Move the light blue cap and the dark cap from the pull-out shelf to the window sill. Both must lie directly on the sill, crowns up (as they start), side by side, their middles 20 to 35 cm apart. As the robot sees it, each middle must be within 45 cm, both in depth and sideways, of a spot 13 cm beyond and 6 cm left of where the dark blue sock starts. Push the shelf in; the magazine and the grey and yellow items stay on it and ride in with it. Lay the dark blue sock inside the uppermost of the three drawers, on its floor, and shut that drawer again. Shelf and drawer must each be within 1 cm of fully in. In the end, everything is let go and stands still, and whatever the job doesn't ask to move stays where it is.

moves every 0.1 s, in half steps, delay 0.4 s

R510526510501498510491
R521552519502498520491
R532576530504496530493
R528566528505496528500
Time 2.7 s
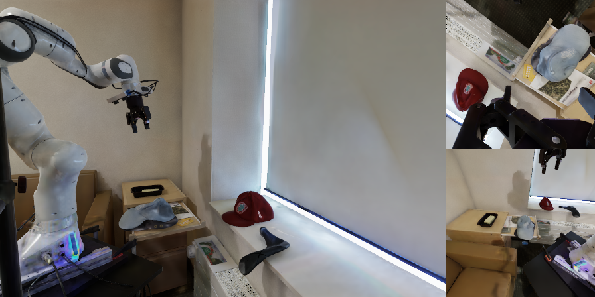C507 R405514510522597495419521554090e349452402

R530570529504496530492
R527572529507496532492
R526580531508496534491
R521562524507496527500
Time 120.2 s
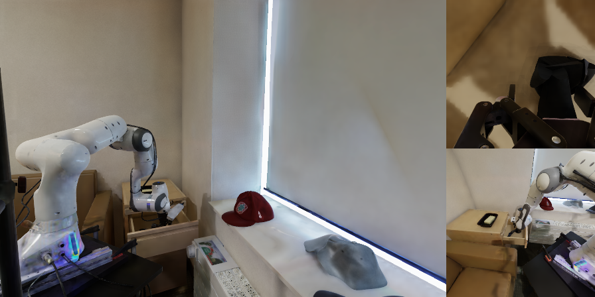C507 R418673574508598521466522409081e395517500

R491330463494500503500
R487334458494500503500
R483374461494500503500
R481414464494498503500
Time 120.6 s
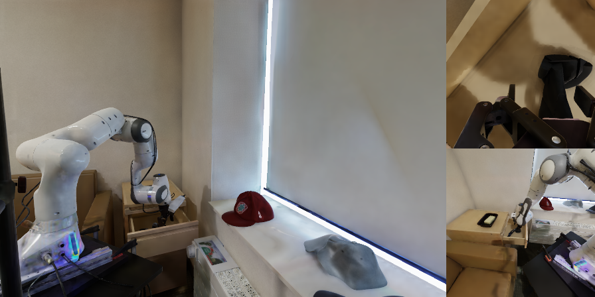C507 R421656575510597523466525409081e394505497

R479450468494498503500
R481472473495498504500
R484478479495498504500
R487476483
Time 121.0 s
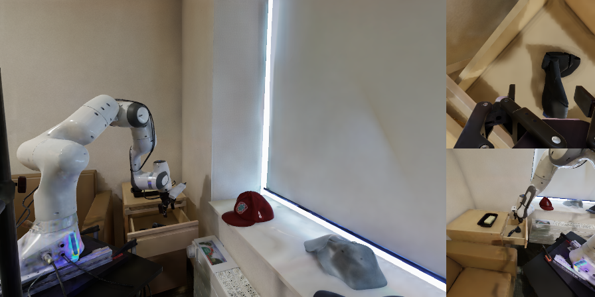C507 R422638573510597523465525410081e394492492

R491474488
R495478493
R496486495
R499494497
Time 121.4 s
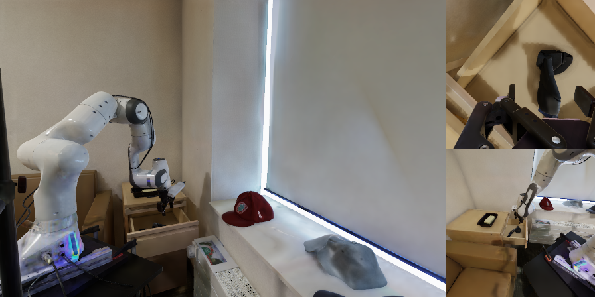C507 R421638571509597521465523409081e393488490

hold
R500506500
R501508503
R501506505
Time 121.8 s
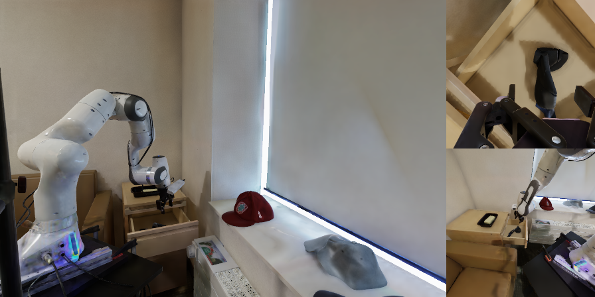C507 R420634570508598520465522409081e393486488

R501506505
R501506505
R501506505
R501506505
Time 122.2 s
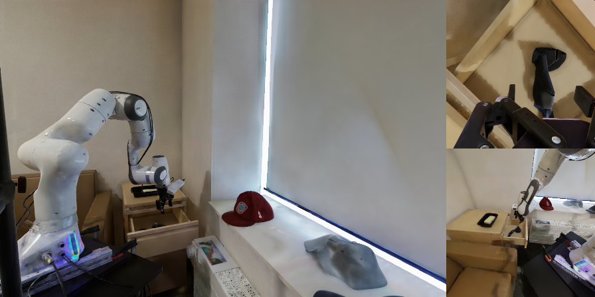C507 R420634569508598520466521409081e393485488

R501504505
R503504506
R502502508
R502502508
R501500505
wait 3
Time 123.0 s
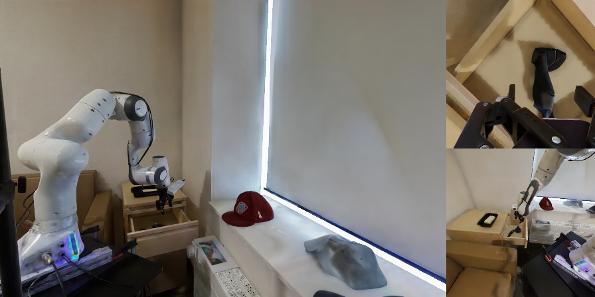C507 R420635570508598520466521409081e393486488

hold
R512490475501500503478
R526478450502502504478
R537468427503502506481
R528468431501500505492
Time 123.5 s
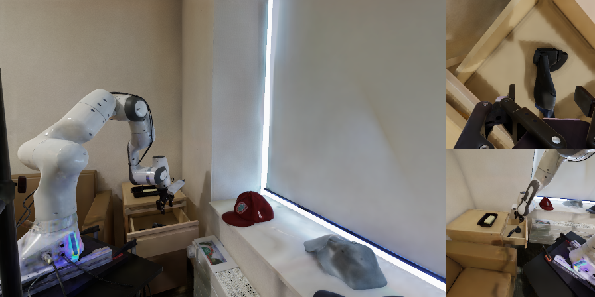C507 R420635570508598520466522409081e394486488

R527466421504506505479
R523466416506512506479
R521468403506516506482
R511474421504512505493
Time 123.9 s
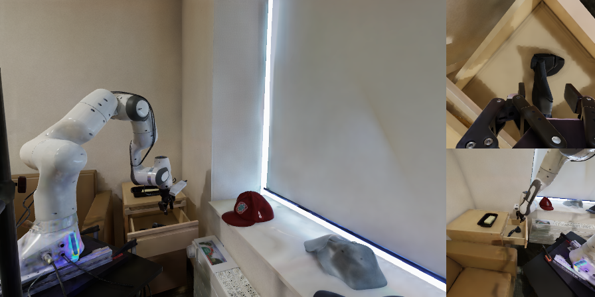C507 R425634565506598521464522409059e398484485

R514480418506514506483
R516486415508518507482
R520492405511524509485
R512492422508518507495
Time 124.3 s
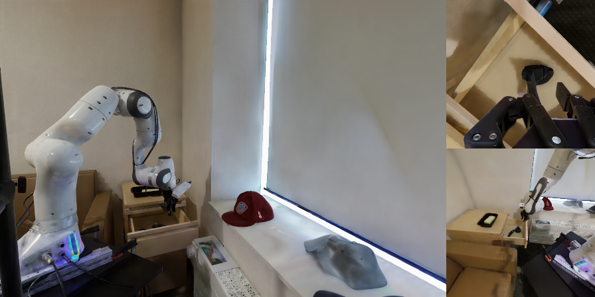C507 R431632555505597524458524413038e404481479

R512502422508520509484
R511512424512522511483
R509518427514524512487
R507542431515526518494
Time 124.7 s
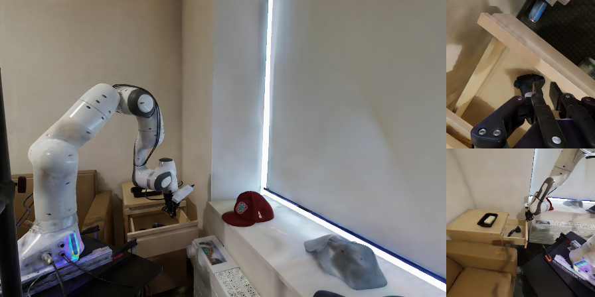C507 R436633544505596527448526419020e410480473

R501564441517524523500
R494564458516520521500
R486574480518514522500
R477582501518510522500
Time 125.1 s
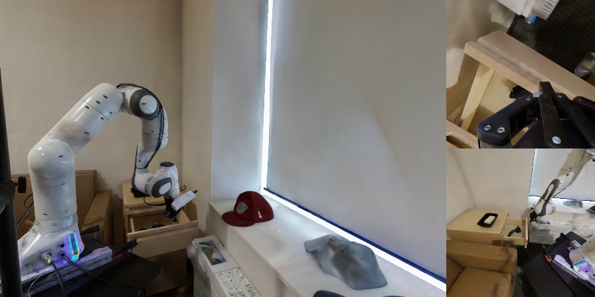C507 R439636534503595532437527427003e419483465

R473584519518508522500
R480566523515506518500
R481558526513502514500
R482548527512500511500
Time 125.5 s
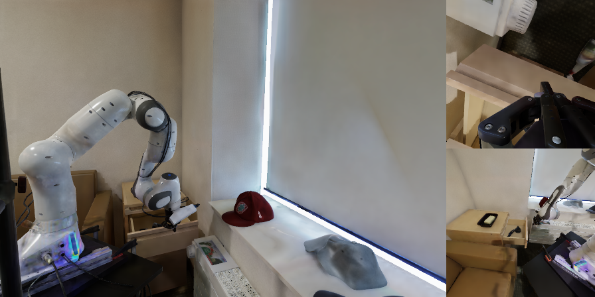C507 R439646527496593538427523436000e431493457

R481540526509498508500
R480534523508498507500
R480530519506496506500
R484522516506496506500
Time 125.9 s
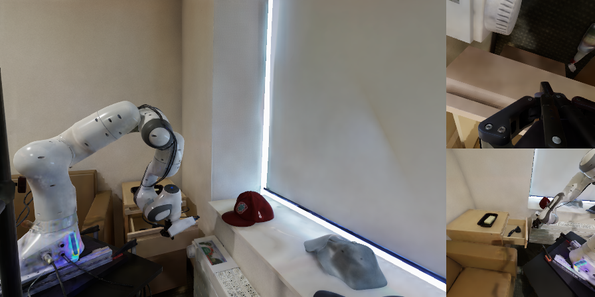C507 R436657529489590543422520440000e438506452

R486518513507496504500
R487516511504496505500
R486516508504496505500
R484516507504496505500
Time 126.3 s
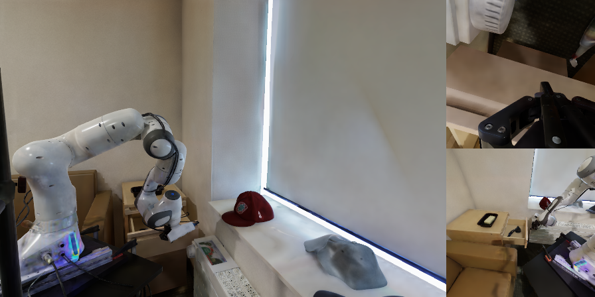C507 R434661531487588545422519441000e440512451

R485512505502494504500
R486506504503494502500
R489502503502494501500
R490498501
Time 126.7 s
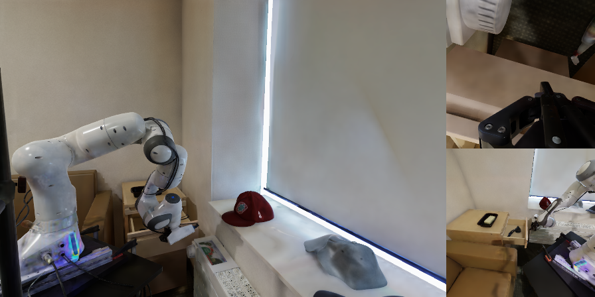C507 R433664533486587547421519442000e441516450

R490496501
R490496501
R491498500
R493498496
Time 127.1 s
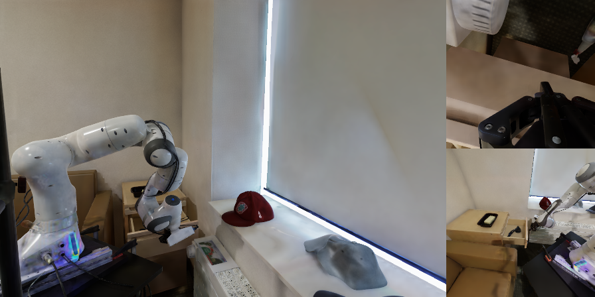C507 R433665533486587547421519442000e442518450

R495500497
R496500495
R497498498
hold
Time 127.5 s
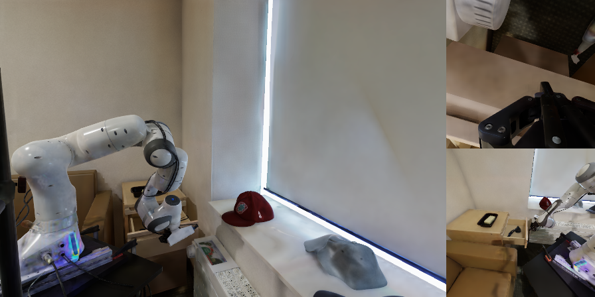C507 R432665534485587548423520440000e442518450

hold
hold
R492498509
R489498519
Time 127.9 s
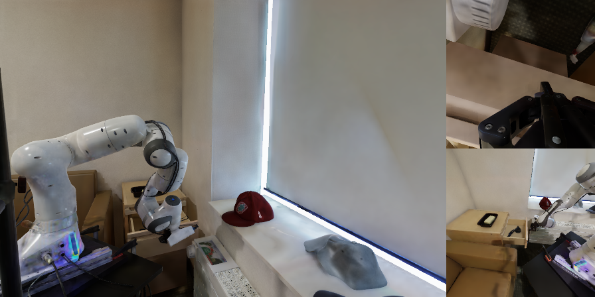C507 R432665533484587547423519440000e442518449

R484498528
R480500535
R481504537
R484504539
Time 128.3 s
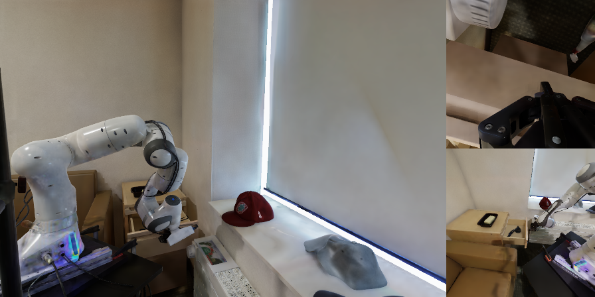C507 R431664535484586548422518440000e442518450

R486506552
R483506562
R474506582499502497500
R465504598501504498500
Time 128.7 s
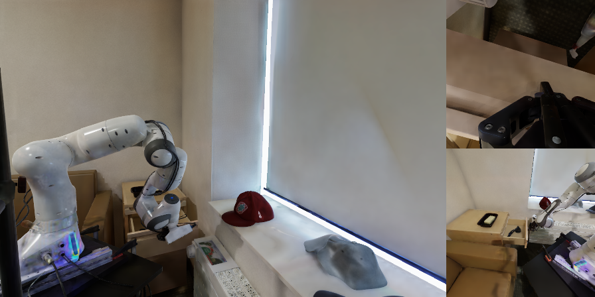C507 R428664538483586548422518439000e441518453

R460504611504504500500
R456504618506504501500
R463506601506504501500
R464506599506504501500
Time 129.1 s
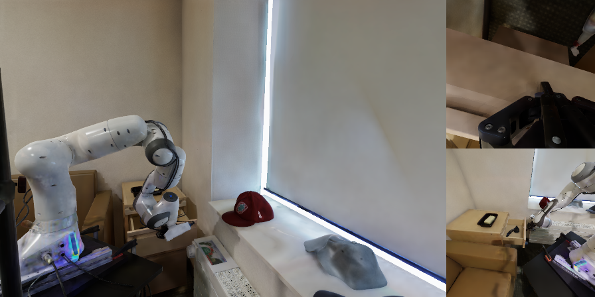C507 R425664545483587547422517439000e438519459

R464508599506506501500
R470508589504506500500
R466506596504506500500
R465506602506504501500
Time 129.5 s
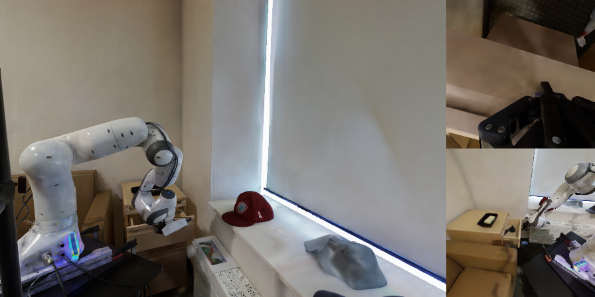C507 R418663557482585549422517440000e434521467

R470506593504504500500
R467506598506504501500
R468506597506506501500
R471506587504506500500
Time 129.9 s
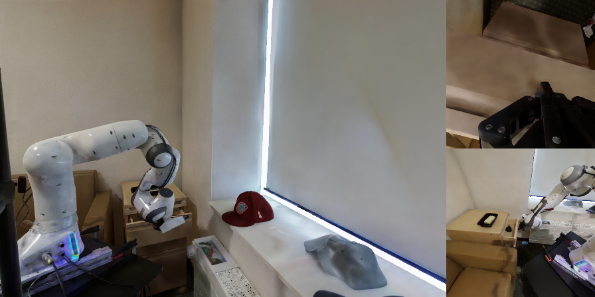C507 R413663567481584551421517442000e431524473

R475506580504504500500
R480506571
R484506565
R485508558
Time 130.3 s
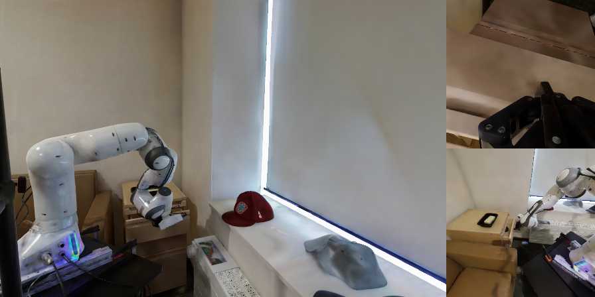C507 R408663578480583553420517443000e427527478

R488508553
R491506543
R492506539
R493506537
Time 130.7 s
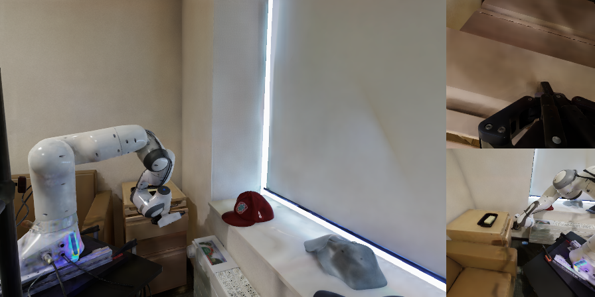C507 R405663585479582553420517443000e423529482

R493506537
R489506540
R490506538
R492506534
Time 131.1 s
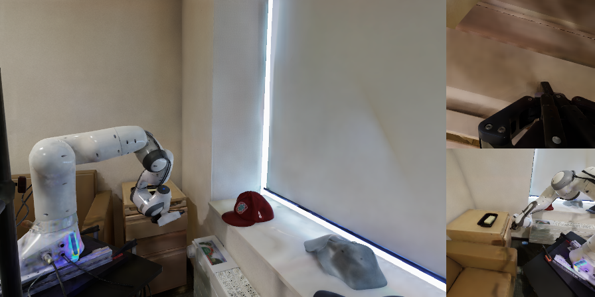C507 R404663588480582554420517443000e422530483

R495506529
R496506523
R497506521
R498506520
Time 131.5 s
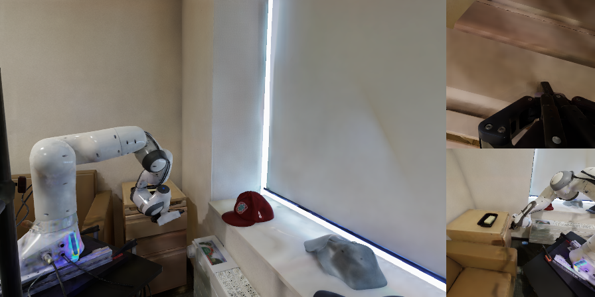C507 R403663590479582554420517443000e420531484

R497506517
R499506513
R500504507
R503504502
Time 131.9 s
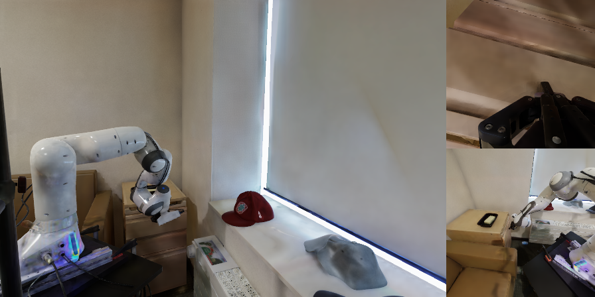C507 R403664591480582554419517444000e419531485

hold
hold
hold
R512486475501500498514
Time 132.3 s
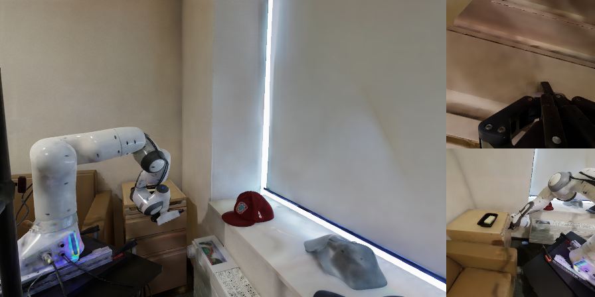C507 R403664593481582554419518444000e418532487

R524474449
R524472447
R531452421500498500517
R536432401500498500516
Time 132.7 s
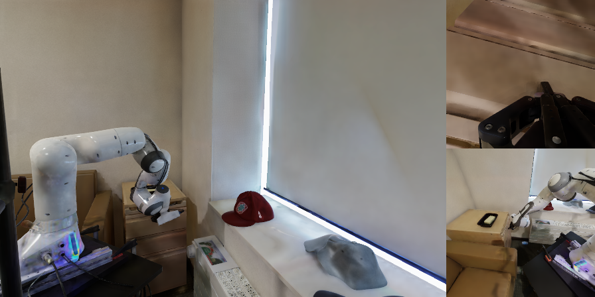C507 R403665593481582554419518444003e418532487

R539412387500496500540
R538398377499496502533
R534392372497494501540
R528392371497494501540
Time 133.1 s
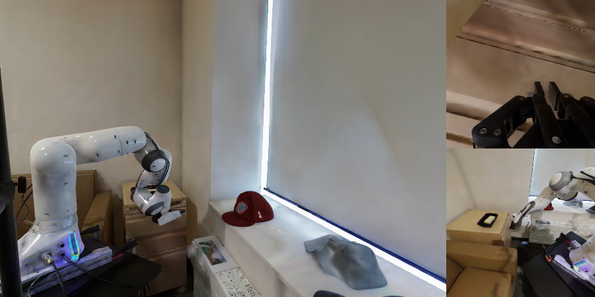C507 R407662589483582555418519446027e421528483

R510416393497494501540
R496442419497494501533
R484464440497494501523
R479478456499494502513
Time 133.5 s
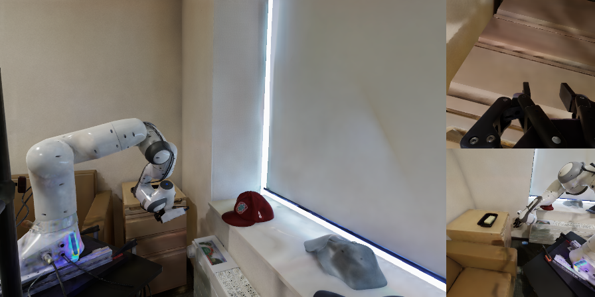C507 R416651578483582555418519447057e428518475

R481482464
R487482467
R490484469
R490488473
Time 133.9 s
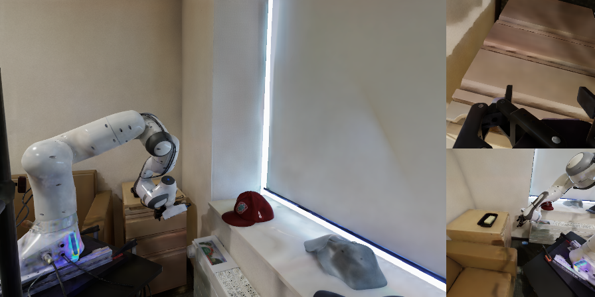C507 R417646572483582554418519446090e431511469

R489494480
R489498491
R491500500
R497502505
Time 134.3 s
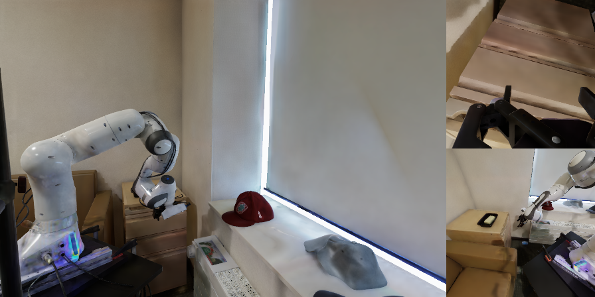C507 R416644568482582554419519444090e432509467

R500502507
R503504506
R504504505
R504504505
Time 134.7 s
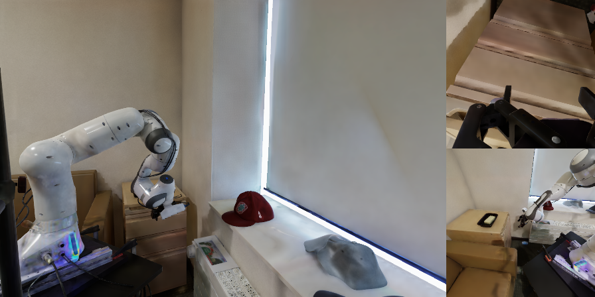C507 R415643567481582554419518444090e432508466

R503504506
R503504506
R502504504
R501504503
R499506502
R499506502
R499506502
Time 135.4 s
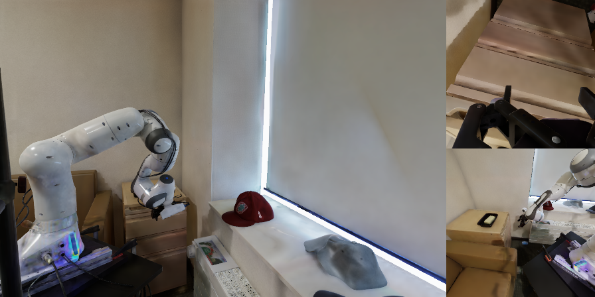C507 R415643567481582554419518444090e432508466

R500506500
R501506498
R503504499
hold
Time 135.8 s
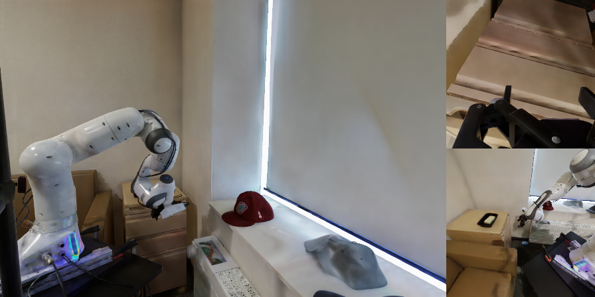C507 R415643568481582554419518444090e432508466

hold
hold
hold
hold
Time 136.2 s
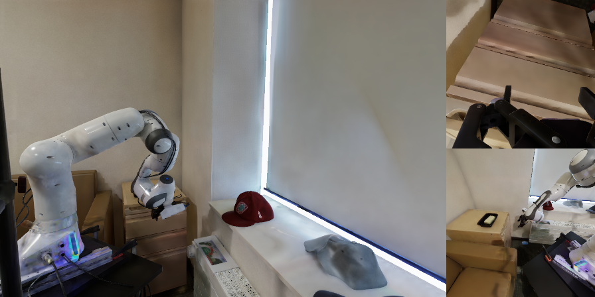C507 R415644568481582554419518444090e432509467

hold
hold
hold
hold
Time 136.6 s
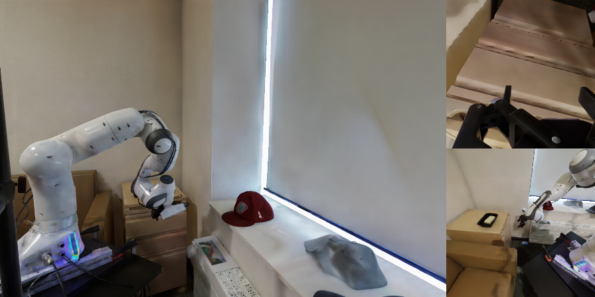C507 R415644568481582554419518445090e432509467

hold
hold
hold
hold
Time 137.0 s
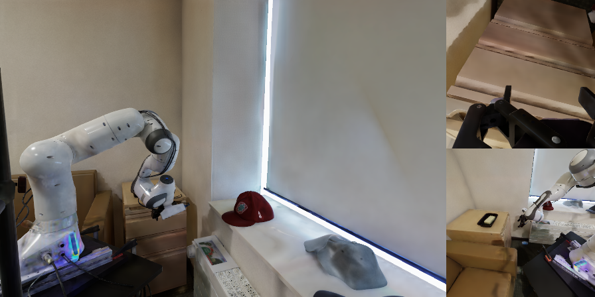C507 R415644568481582554419518445090e432509467

hold
hold
hold
hold
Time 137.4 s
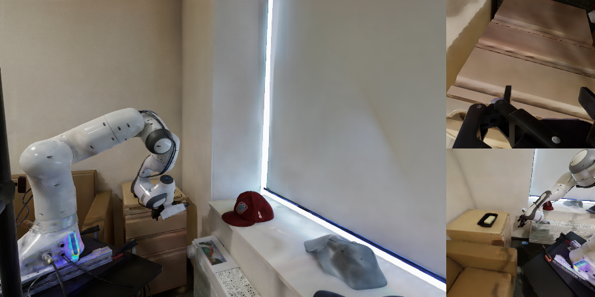C507 R415644568481582554419518445090e432509467

done
